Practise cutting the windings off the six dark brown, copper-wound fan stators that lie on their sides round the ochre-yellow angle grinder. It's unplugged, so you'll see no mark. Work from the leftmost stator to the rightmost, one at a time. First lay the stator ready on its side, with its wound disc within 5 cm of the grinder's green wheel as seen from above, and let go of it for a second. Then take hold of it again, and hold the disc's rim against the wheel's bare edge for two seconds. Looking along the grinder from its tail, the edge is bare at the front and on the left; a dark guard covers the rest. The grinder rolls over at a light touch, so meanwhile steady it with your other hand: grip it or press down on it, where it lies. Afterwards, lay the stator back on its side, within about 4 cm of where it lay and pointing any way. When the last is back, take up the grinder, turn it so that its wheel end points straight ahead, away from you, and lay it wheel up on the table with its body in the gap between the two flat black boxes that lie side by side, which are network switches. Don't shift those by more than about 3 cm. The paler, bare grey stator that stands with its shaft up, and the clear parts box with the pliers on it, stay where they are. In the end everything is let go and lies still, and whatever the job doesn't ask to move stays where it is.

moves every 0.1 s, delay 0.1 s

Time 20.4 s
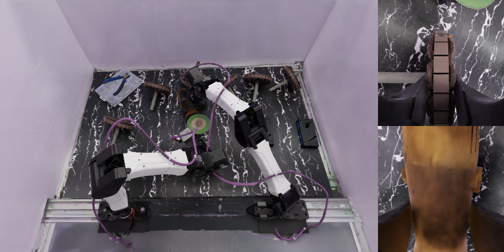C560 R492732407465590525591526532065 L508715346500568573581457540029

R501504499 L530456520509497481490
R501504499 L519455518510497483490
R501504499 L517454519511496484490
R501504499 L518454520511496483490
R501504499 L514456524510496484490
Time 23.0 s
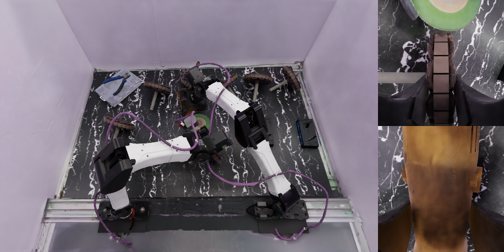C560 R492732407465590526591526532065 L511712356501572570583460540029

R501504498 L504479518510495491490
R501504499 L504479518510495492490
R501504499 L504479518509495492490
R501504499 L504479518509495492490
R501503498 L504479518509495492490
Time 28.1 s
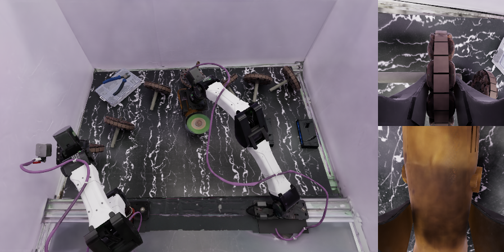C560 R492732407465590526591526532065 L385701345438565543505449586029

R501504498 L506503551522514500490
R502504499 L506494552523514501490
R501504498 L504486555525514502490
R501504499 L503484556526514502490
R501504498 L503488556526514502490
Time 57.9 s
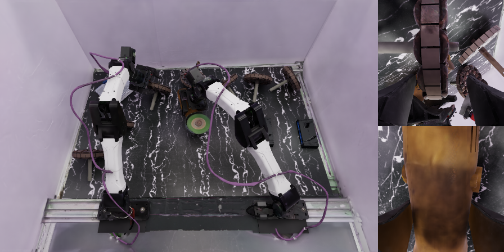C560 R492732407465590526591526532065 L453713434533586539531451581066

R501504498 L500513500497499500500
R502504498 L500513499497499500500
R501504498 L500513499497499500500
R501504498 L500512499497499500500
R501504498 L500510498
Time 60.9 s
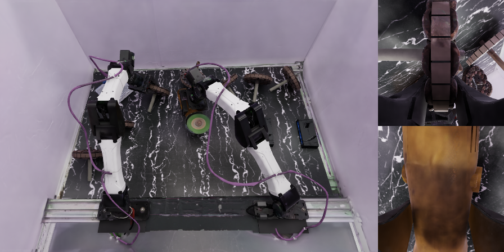C560 R492732407465590526591526532065 L451716430533587536531454583029

R502503498 L531355442542519484490
R502504498 L543365446543521482490
R502504498 L549376449541522481490
R501504498 L555388449539522480490
R501504498 L559397447536522480490
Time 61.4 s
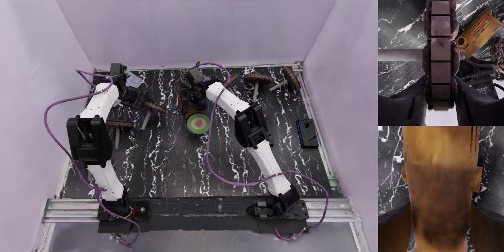C560 R492732407465590526591526532065 L451705396534588533539455580029

R501504498 L561403447533520479490
R501504498 L561407447531517478490
R501504498 L563408452530515477490
R501504498 L565411454528513476490
R502504498 L572411460527514475490
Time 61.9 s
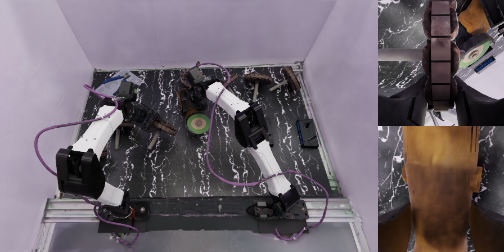C560 R492732407465590526591526532065 L466700368541587529551452571029

R502504498 L577412466527513474490
R502504498 L586412473527514472490
R501504498 L593411479526515469490
R501504498 L600411490526518466490
R501504498 L606410501526519463490
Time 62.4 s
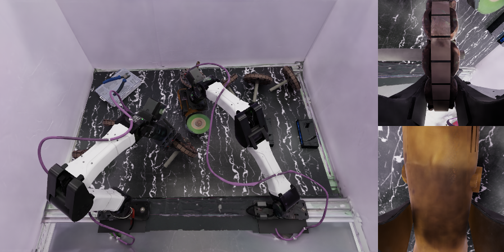C560 R492732407465590526591526532065 L488698345546586520565452559029

R501504498 L601418515525522462490
R502504498 L596422526525524461490
R502504498 L578428533525520460490
R502504498 L564432532525518460490
R501504498 L555430526523515460490
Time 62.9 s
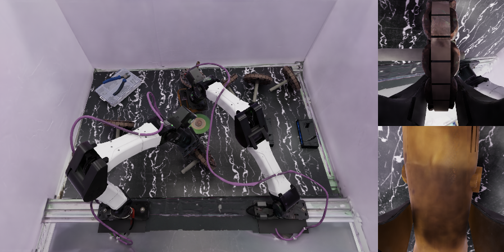C560 R492732407465590526591526532065 L506709341548587509576454546029

R501504498 L548433521520512461490
R501504498 L544437517517510462490
R501503498 L542439516516510464490
R502504498 L543440517516509465490
R502504498 L546438520516509464490
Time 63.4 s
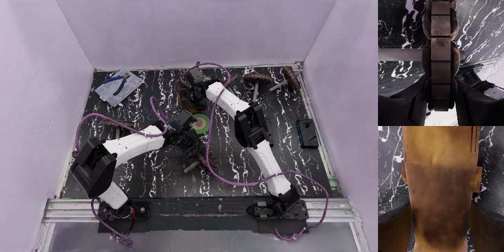C560 R492732407465590526591526532065 L507716342550586509576451541029

R502504498 L540451519514507469490
R501504498 L532469515510505476490
R501504498 L520480511506502486490
R501504498 L509490508503500495490
R502504498 L502495507501498501540
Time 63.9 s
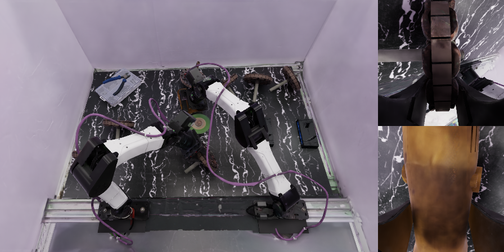C560 R492732407465590526591526532065 L508716342554584508574448541030

R502504498 L495500505499497507540
R502504498 L496499505499497506540
R501504498 L496499504499498505512
R501504498 L498498503499499503507
R501504498 L500496502499499501505
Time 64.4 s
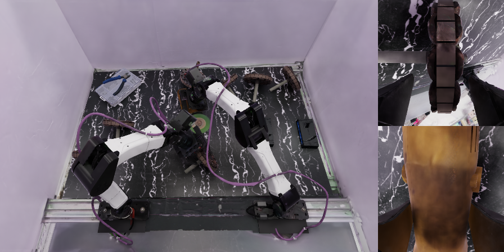C560 R492732407465590526591526532065 L506717343550586508576451543073

R501504498 L502495503
R501504498 L502494503
R502504498 L502495503
R502504498 L502497502
R502504498
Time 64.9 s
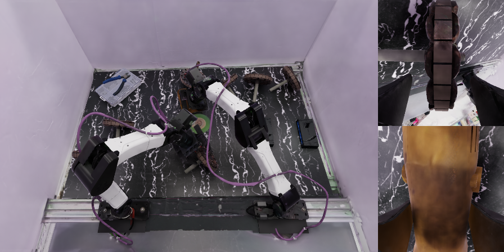C560 R492732407465590526591526532065 L507716344550586508576452543076

R501504498
R501504498
R501504498
R502504498
R502504498 L501498497501503500479
R502504498 L502498495501505500479
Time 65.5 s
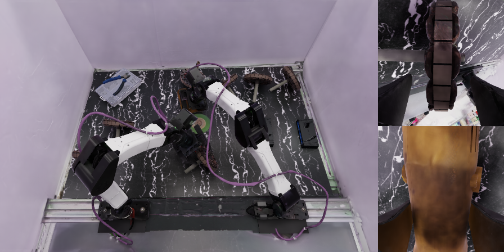C560 R492732407465590526591526532065 L507716344549587508576452544074

R501504498 L502498495501505500473
R501504498 L501499497500504500488
R501504498 L500500497500504500491
R501504498 L500500497500503500500
R502504498 L500500497500503500500
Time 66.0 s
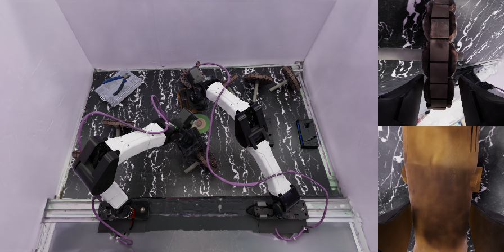C560 R492732407465590526591526532065 L507716344549587507577453543045

R502504498 L500500497
R502504498 L500499498500503499460
R501504498 L501499498500502499460
R501504498 L501499499500501499468
R501504498 L501499498500501499472
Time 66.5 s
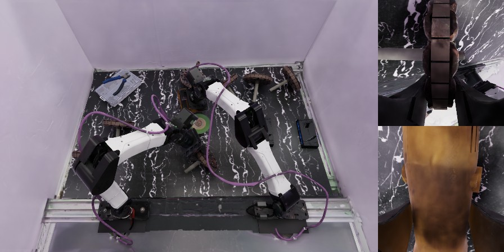C560 R492732407465590526591526532065 L507716343549587507578453541029

R502504498 L501499499500501499471
R501504498 L501499499500501499471
R502504498 L520465506506503485490
R501504498 L539431513512506471490
R501504498 L539432513512506471490
R501504498 L538433513512506472490
R502504498 L537434513511505472490
R502504498 L537434513511504472490
R502504498 L542444517506502484490
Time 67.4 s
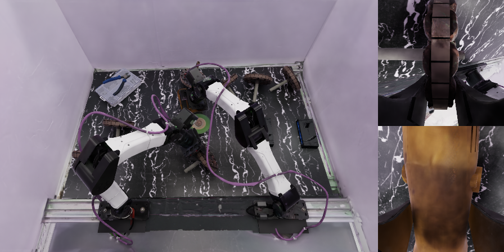C560 R492732407465590526591526532065 L507716343549587507579452539029

R501504498 L546455520501499495490
R501504498 L544457520501499495490
R501504498 L539458520504498490490
R501504498 L527460517507497486490
R502504498 L521460514506497485490
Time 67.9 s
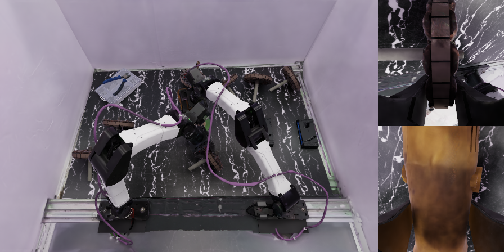C560 R492732407465590526591526532065 L514714344542591501583461539029

R502504498 L521460514506497485490
R501504498 L521460514506497485490
R501504498 L517462519507497486490
R501504498 L514465523507498486490
R502504498 L509470526507499487490
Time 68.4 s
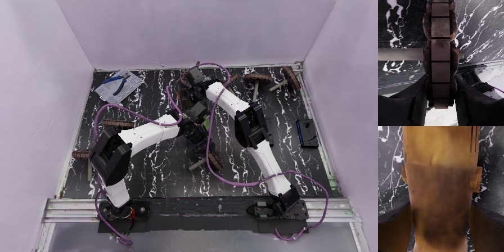C560 R492732407465590526591526532065 L514713345543590502582461541029

R502504498 L505476525506500489490
R502504498 L503479524506501490490
R501504498 L504480523506503491490
R501504498 L504484523507502493490
R501504498 L502488529509500494490
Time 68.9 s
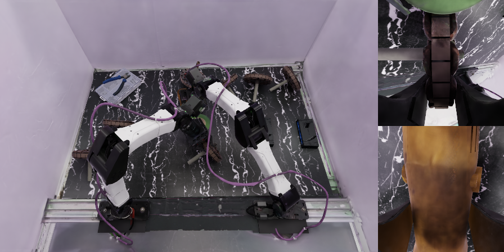C560 R492732407465590526591527532065 L512710351544590505580459543029

R502503498 L504490529510499494490
R502503498 L505490529510499494490
R502504498 L507491526509499494490
R501503498 L509491523508500493490
R501503498 L509491523508499493490
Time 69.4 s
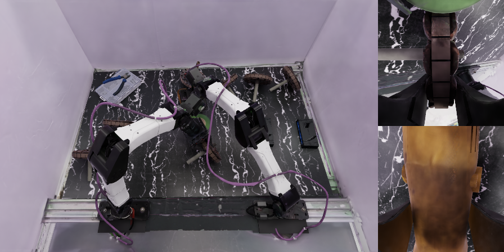C560 R492732407465590526591527532065 L511710351544590503581459542029

R501503498 L509491524508499493490
R501503498 L509491524508499493490
R501503498 L509491524508499493490
R502503498 L509491524508499493490
R502503498 L509491524508499493490
R502503498 L509491523508499493490
R502503498 L509491523509499493490
R501503498 L509492522509499493490
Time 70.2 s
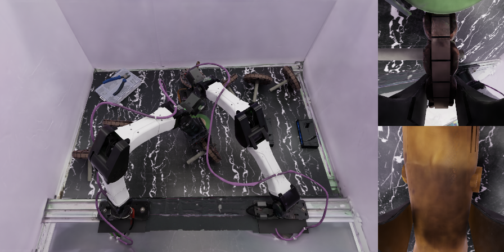C560 R492732407465590526591527532065 L511710351544590501581459542029

R501503498 L509492522509499494490
R501503498 L509492522509499494490
R502503498 L509492522510499494490
R502503498 L509492522510499494490
R502503498 L509492522509499494490
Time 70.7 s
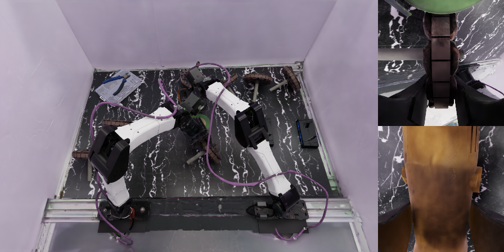C560 R492732407465590526591527532065 L511710351545589501581459542029

R501503498 L509492522509499494490
R501503498 L509492523509499494490
R501503498 L509492522509499494490
R502503498 L509492522509499494490
R502503498 L509492522510498494490
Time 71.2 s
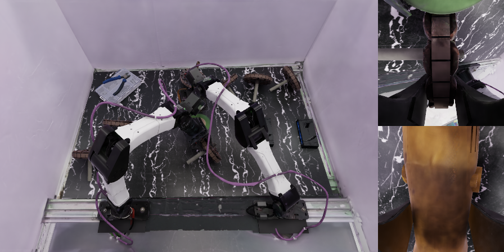C560 R492732407465590526591527532065 L511710351545589501581459542029

R502503498 L509492522510498494490
R501503498 L509492523510498494490
R501503498 L509492523510498494490
R501503498 L509492522510498494490
R502503498 L509492522510498494490
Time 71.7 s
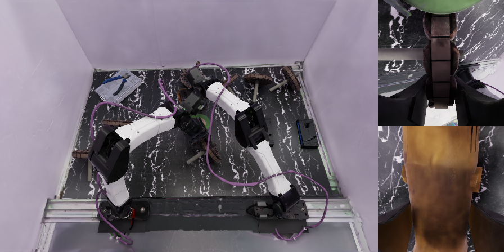C560 R492732407465590526591527532065 L511710351545589501581459542029

R502503498 L509492522510498494490
R502503498 L509492522510498494490
R501503498 L509492523510498494490
R501503498 L509492523510498494490
R501503498 L509492522510498494490
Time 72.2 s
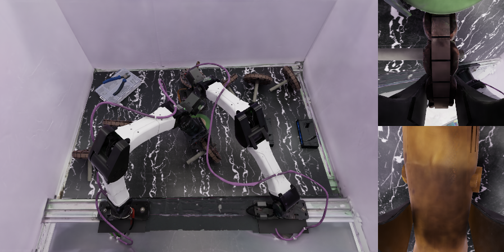C560 R492732407465590526591527532065 L511710351545589501581459542029

R502503498 L509492522510498494490
R502503498 L509492523510498494490
R502503498 L509492523510498494490
R501503498 L514486501504501493490
R501503498 L519481479498503492490
R498486502502499502490 L514474465498500494490
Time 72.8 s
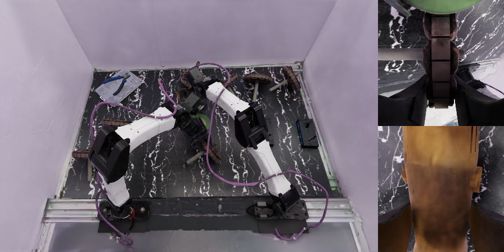C560 R492732407465590526591527532065 L511710351545589501581459542029

R495468506506499505490 L510467452499497495490
R495468506506499505490 L483462457501489495490
R495469505506499505490 L455459465502482494490
R495469505506499505490 L431467482501479494490
R495469505506499505490 L420479502500477497490
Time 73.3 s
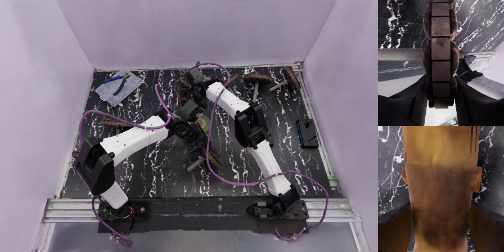C560 R492732407465590526591527532065 L508700341547588506576456548029

R497485502503499502514 L426492521500478497490
R499502499500500500514 L437501529499482497490
R501498498500500500521 L448504536500486496490
R502493498500500500510 L456502541500488494490
R505481498501500501506 L464498549502489492490
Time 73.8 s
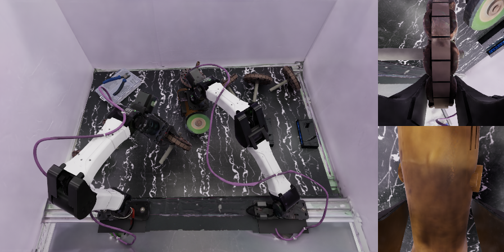C560 R492733406465590525591527532082 L476695354541588524554456572029

R509474495 L471496557504490491490
R517455489501501500500 L478493569506489492490
R524437485502503500500 L482487578509488492490
R534420493505516504495 L485482586512486493490
R541409501508529507495 L486479591514484494490
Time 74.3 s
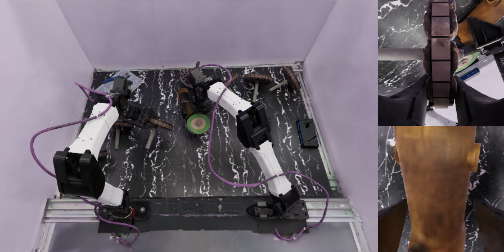C560 R496729402467592522592526530085 L457697376533589531535457584029

R548415514509541510487 L487479593514481495490
R552427526510548511490 L487480594514480497490
R555447538510551511487 L491481593513478498490
R557461545509552511493 L494480594513478499490
R560469553510552511495 L501477594515477499490
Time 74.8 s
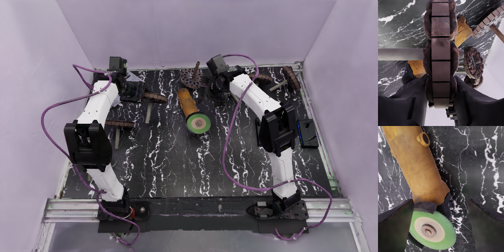C560 R514708405475589539594532489068 L450696406525587543515453587029

R562470558511552511500 L506474593518477499490
R558469557512547510500 L513473585521477498490
R553468555513543509500 L518473579524478498490
R538470546512533507500 L520483558523483498490
R526472540512526506500 L518490543523487498490
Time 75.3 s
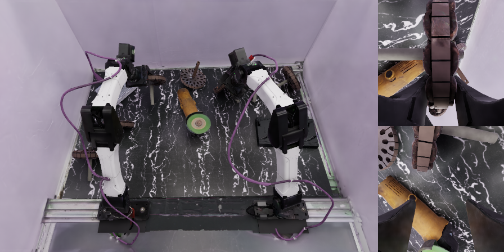C560 R536705420494586551572539443066 L449701433512585551493450586029

R515480529509517504500 L512491530522492499490
R508485520507511502500 L506493523520494500490
R506484517507507501500 L504487520520495501490
R505482516507506501500 L501478523521495501490
R505481515508505501500 L502473529524495501490
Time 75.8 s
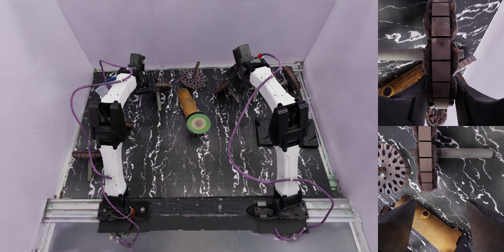C560 R540704425500584554562542434066 L453715433511587549489452587029

R504481515507504500500 L502478529523495501490
R504484513506503500500 L499502514513496503490
R504487510505502500500 L495525499503496506490
R503496504 L490546479490497509490
R502502500 L486566461478497512490
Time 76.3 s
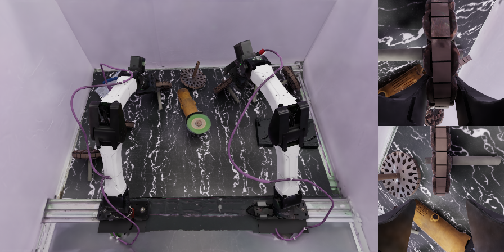C560 R541699429501581559560547435066 L454716435512584553488448584030

R500502499 L484575450470498514540
R499503499 L481584439463498515540
R499503498 L481580438463498515540
R499503498 L481581437464498515512
R499503498 L481577433465499515507
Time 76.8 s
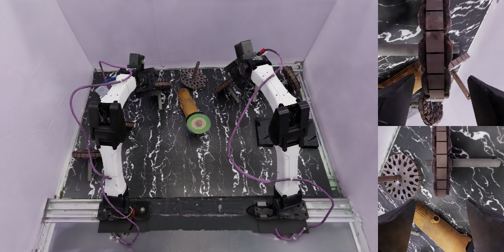C560 R541699429502580560559547435066 L453714435512585552488450585070

R499503497 L482567433467499514505
R499504497 L483548428469504516500
R499503498 L483530423472509518500
L495518417476522522500
R499498500 L506513414479533526500
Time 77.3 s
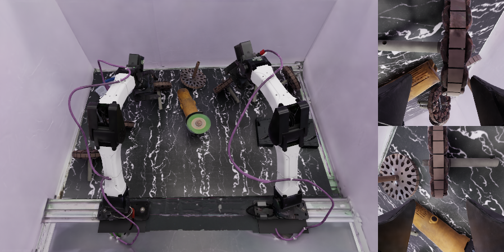C560 R541700429502581559559547434066 L453712429511588546492455589076

R499498500 L521527414479542530508
R499498500 L531546415478546533508
R499498500 L540562422478548537508
R499498500 L539566429479547539500
R499498500 L540564438482546540500
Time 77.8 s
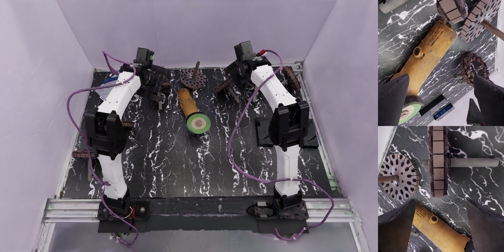C560 R541700429502581559559547434066 L469698416517586548540449576084

R499498500 L541563447484545541500
R499498500 L534571455484540541500
R499498500 L523581457481534542500
R499498500 L502583459480525540500
R499498500 L487579462480518537500
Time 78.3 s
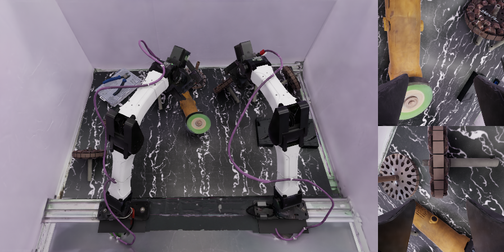C560 R541700429502581559559547434066 L498695410524584549580454539085

R499498500 L472575465480510534500
L467572466480505531500
L468573466480502529500
L469574466480501528500
L470574467480501528500
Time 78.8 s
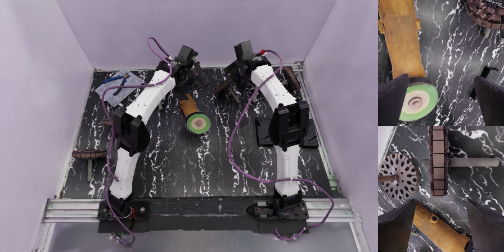C560 R541700429502581559559547434066 L500696409523585548587460529085

L470574467480501527500
L469571468480500526500
L471560470482499523500
L474542475486499518500
L478522483492498512500
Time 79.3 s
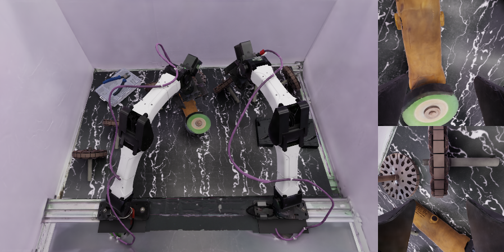C560 R541700429501581559559547434066 L497708406512592538592475531085

L484507489496498507500
L491500494498498504500
L497493498
L500492501
L503491503502499498500
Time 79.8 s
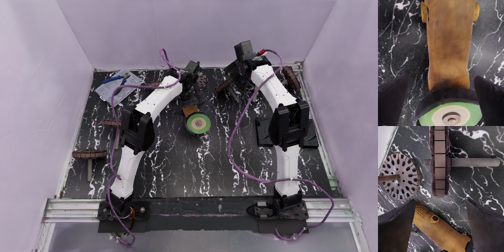C560 R541700429501581559559547435066 L491716400499596529594491533085

L504491504503500497500
L504491504503500497500
L503493504502500497500
L504493503502500497500
L504493503502500497500
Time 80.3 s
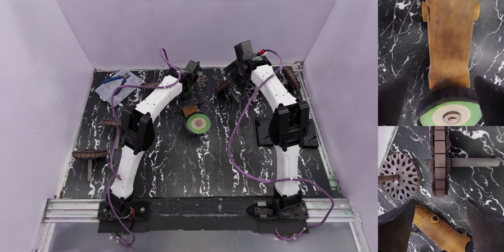C560 R541700429501581559559547435066 L491715400499595530594491533085

L504494502502500498500
L503495502
L503495501
L502496501
L502497500
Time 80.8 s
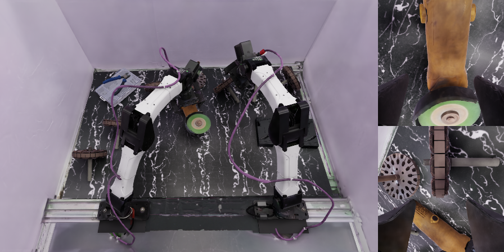C560 R541700429501581559559547435066 L492715401500595531594489533085

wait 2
L499502500
L499502500
R500507506 L503511502
R500514512 L507519505499501500500
R500525521 L508532510
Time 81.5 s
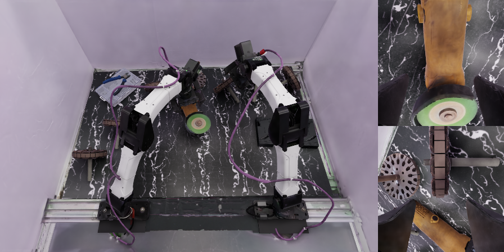C560 R541700429501581559559547435066 L492713401501595532594488533085

R500538528 L507545513
R501544531 L505556514497501502500
R503542530 L502565511495501503500
R504530525 L499562506494502504500
R503518522503499500500 L498553503494502504500
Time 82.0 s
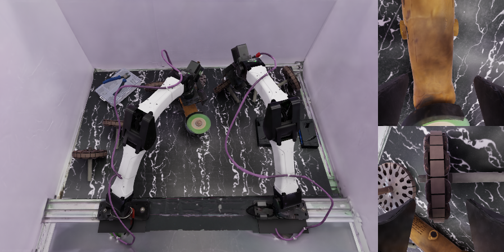C560 R541712436502582557559545433066 L496720406504593536593483533085

R502509516503499500500 L496540502495501504500
R501504513503499500500 L496533500496501503500
R502505509 L496532500496501503500
R502507507 L496532500496501503500
R503509506 L496532500496501503500
